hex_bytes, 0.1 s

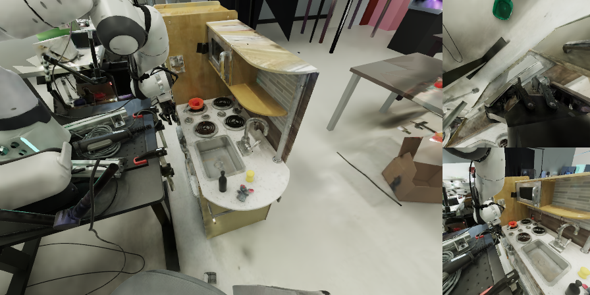R -291 697 912, 11 99 -3, 35 -1 94, 39. Camera 662, 0 71 70, 100 0 0

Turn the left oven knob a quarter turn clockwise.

8008008008008008008CE
